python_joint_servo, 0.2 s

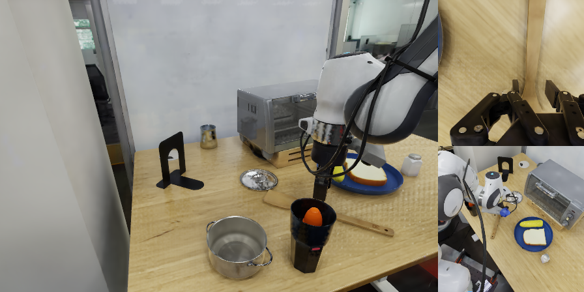R joints 14 11 -9 -142 1 154 -13, 477 35 40, 0 -1 -100, -27 96 -1, 43. Camera 304 548 417, 66 -63 -42, -70 -72 -3
arm.servo_j([0.247, 0.186, -0.164, -2.474, 0.025, 2.683, -0.225])
arm.gripper.move(0.043)

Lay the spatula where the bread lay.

arm.servo_j([0.232, 0.232, -0.144, -2.460, 0.071, 2.714, -0.268])
arm.gripper.move(0.042)
